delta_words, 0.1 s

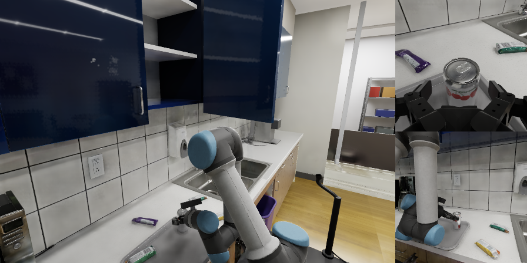R -69 634 858, -39 50 77, 90 0 44, 85. Camera 727, 0 23 97, 100 0 0

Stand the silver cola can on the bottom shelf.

R left 4 down 7 away 8 tipaway 0 open 1
